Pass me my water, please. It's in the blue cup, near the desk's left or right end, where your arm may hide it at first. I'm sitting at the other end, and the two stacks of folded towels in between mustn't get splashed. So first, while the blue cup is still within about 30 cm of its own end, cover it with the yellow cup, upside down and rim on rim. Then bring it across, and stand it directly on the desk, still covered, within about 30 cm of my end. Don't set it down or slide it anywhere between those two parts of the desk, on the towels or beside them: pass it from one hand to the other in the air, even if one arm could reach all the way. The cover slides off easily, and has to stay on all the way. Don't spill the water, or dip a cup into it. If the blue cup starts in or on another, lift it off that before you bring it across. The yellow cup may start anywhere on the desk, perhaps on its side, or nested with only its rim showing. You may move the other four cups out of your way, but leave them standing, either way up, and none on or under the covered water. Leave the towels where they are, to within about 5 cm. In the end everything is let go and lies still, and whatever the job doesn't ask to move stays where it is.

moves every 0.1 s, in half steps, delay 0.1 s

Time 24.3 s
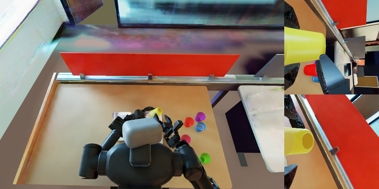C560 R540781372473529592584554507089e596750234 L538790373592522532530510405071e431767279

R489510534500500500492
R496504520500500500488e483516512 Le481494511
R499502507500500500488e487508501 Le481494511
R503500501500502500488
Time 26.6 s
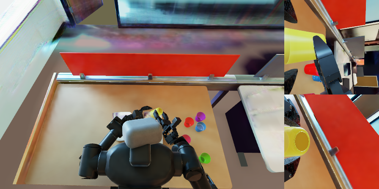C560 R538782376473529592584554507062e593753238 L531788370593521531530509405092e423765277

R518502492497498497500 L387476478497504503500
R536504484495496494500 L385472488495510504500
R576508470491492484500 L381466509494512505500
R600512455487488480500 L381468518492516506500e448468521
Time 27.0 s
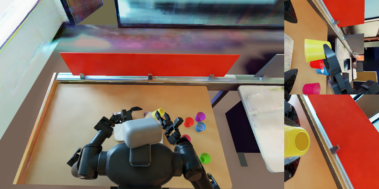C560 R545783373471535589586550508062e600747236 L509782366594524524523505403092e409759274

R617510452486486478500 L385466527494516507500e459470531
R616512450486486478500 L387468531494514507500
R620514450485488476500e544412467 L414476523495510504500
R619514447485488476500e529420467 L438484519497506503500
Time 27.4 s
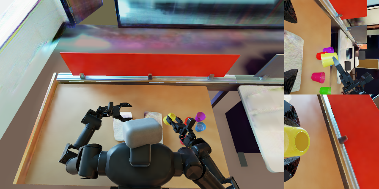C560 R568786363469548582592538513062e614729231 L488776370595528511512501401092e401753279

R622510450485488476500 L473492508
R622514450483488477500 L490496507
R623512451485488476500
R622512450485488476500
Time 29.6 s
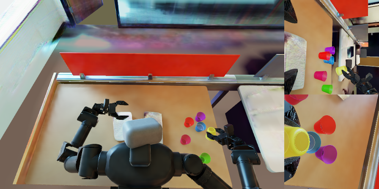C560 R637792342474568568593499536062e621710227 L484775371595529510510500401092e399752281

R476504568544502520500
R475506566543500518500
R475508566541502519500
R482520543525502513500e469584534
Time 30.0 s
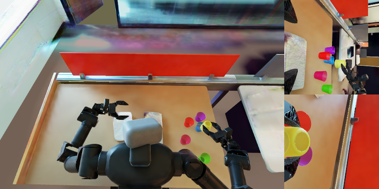C560 R632792355467539586593499536062e617725231 L484775371595529510510500401092e399752281

R489530525512500508500e475562527
R497522512508500503500
R500518504
R500514500
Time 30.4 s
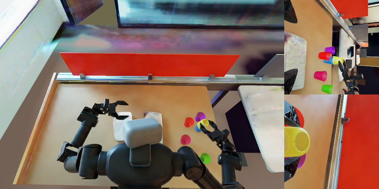C560 R631797358466533588593500536062e614736236 L484775371595529510510500401092e399752281

R498512501
R498510501
R500510500
R500506500500500500531
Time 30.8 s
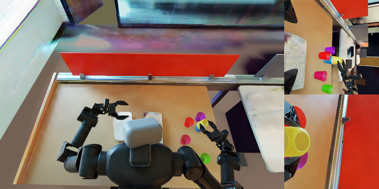C560 R631799358466533588593500536062e613737237 L484775371595529510510500401092e399752281

R497502499500500500531
R497502499500500500524
R499502498500500500509
hold
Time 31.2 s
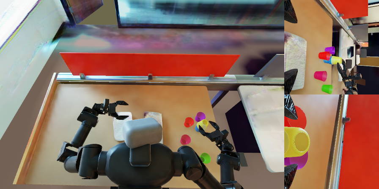C560 R631799358466533588593500536092e613737237 L484775371595529510510500401092e399752281

hold
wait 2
R504514485497500499500
R511530471
R513556466493500499500
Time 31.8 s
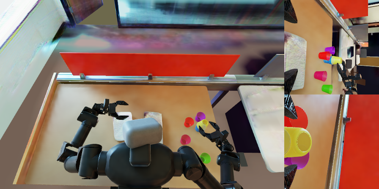C560 R632802356466534588593499536093e612739238 L484775371595529510510500401092e399752281

R513574470493502499500
R501570497495500498500
R492568521496500500500
R488546536498500501500
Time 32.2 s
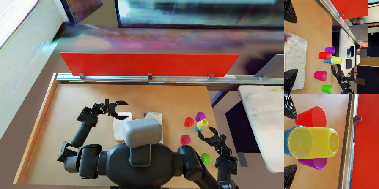C560 R632816354467538586593499536093e610743242 L484775371595529510510500401092e399752281

R487536534
R495516522
R500502509
hold
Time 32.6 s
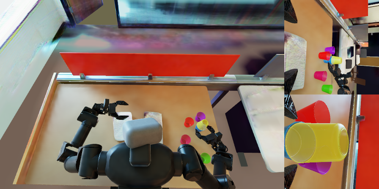C560 R631821358467539586593500536093e609747248 L484775371595529510510500401092e399752281

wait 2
R501498502499500498494
R501498502499500498494
R502500499500500500491
R502502499500500500494
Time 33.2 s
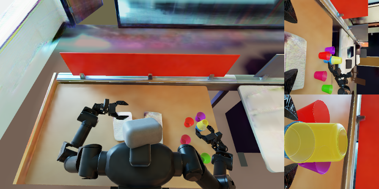C560 R631821358467539586593500536088e609747248 L484775371595529510510500401092e399752281

hold
hold
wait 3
R498500501500500500494
R500500500500500500494
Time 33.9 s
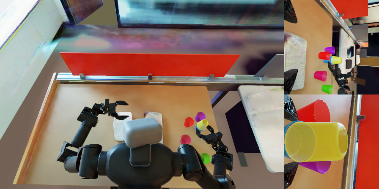C560 R631821358467539586593500536082e609747248 L484775371595529510510500401092e399752281

R500500500500500500488
R499502498500500500490
R500500500500500500493
hold
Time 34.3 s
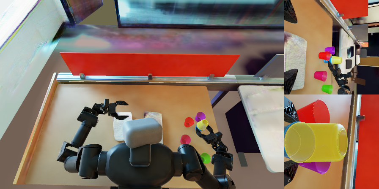C560 R631820358467539586593500536072e609747248 L484775371595529510510500401092e399752281

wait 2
R499494498500500500507 L497518497
R499488498 L493534494499504498500
R500468496 L492546493
R502450499 L492544497499502498500
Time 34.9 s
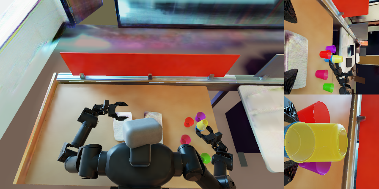C560 R630819357467540586593501536072e610745245 L483780370596528508508500400092e400753281

R501430497 L497524497
R499418494 L498510501
R494408492
R489404494
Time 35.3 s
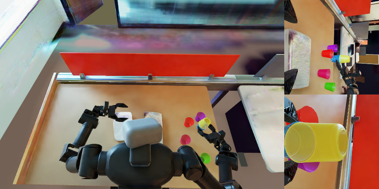C560 R630807356467539586594501535072e613738238 L483783370596528507508500400092e401753281

R472418497502492499500
R461432500502488499500e503472472
R443450504500484500500e499484483
R429458508502482499500
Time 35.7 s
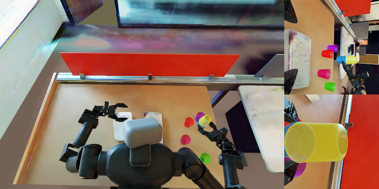C560 R622792356461540583591501542072e615729231 L483783370596528507508500400092e401753281

R413474511502478499500
R405484512502474499500
R400488512502472499500
R399486515503472501500
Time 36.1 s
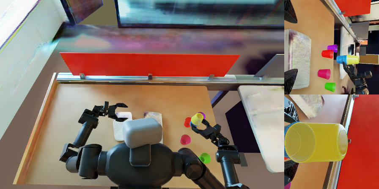C560 R604789357448540576582500557072e616728232 L483783370596528507508500400092e401753281

R397486515503474501500e507512525
R399486515501474502500e506514528
R397482515503474501500
R400482516503474501500
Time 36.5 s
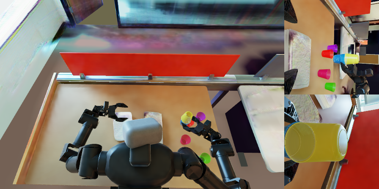C560 R584787360435540565571501571072e619729238 L483783370596528507508500400092e401753281

R399486515503472501500
R399486515503472501500
R399484515503474501500
R399484515503474501500e502524554
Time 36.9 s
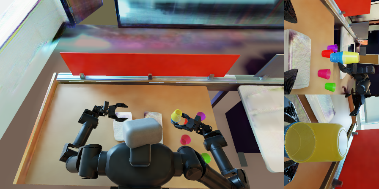C560 R564786362424540552556501583072e621732248 L483783370596528507508500400092e401753281

R399484515503472501500e496530559
R397480515503472501500
R397482515503474501500
R397482515503474501500
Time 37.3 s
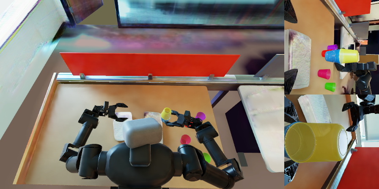C560 R544785364416540536540501592072e620737260 L483783370596528507508500400092e401753281

R398482513503474503500
R400480516503474503500
R400484516503474501500
R398482517503472501500e447544577
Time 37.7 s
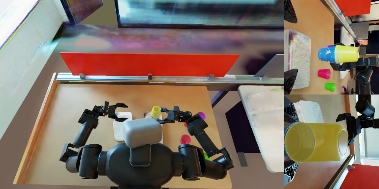C560 R526784366411540522525501597072e615743272 L483783370596528507508500400092e401753281

R399480515502472504500e438542576
R398480517502474504500
R408484515503478501500
R414484513503478501500
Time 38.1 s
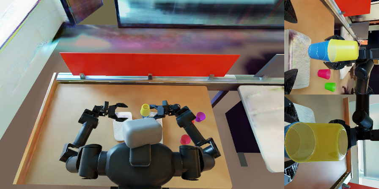C560 R506782368408540505506502600072e604751288 L483783370596528507508500400092e401753281

R432486511501482502500
R445488509501486502500
R464492507503490501500
R476492504503494501500
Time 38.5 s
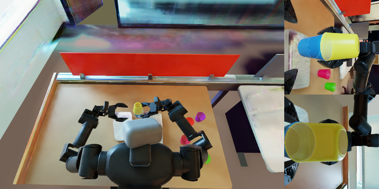C560 R493780370408539494494501600072e595752298 L483783370596528507508500400092e401753281

R488494503
R496496502
hold
R498496501
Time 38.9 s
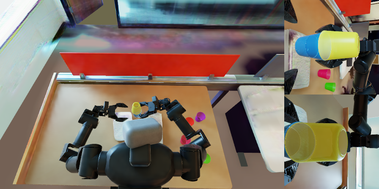C560 R492780370408540493493501600072e594752300 L483783370596528507508500400092e401753281

R498494501
R498494501
R497496499
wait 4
L513508501
L527514501
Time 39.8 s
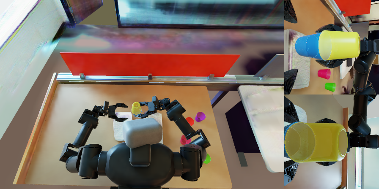C560 R491780370408539493493500600072e594752300 L483784370596528507508500400092e403754282

L547520501
L557522505
L558520502499502498494
L552516503497502499494
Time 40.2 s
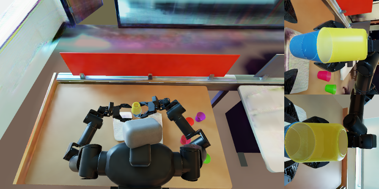C560 R491780370408539493493500600072e594752300 L493788371596528507507500400092e407757284

L541512503497500499489
L534508502500500500492
L518506501500500500488
L506502499500500500488
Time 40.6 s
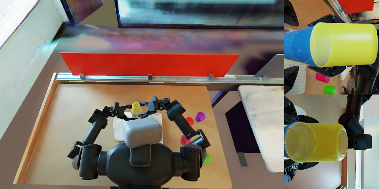C560 R491780370408539493493500600072e594752300 L500790371596527506507499400080e411758285

L498500501500500500488
L500500500500500500488
L500500500500500500488
L500500500500500500491
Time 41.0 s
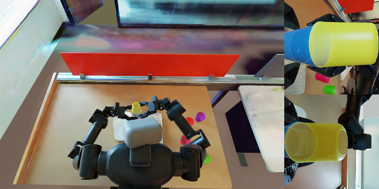C560 R491780370408539493493500600072e594752300 L500790371596527506507499400064e411758285

L500500500500500500494
hold
hold
hold
R500500500500500500520 L500500500500500500506
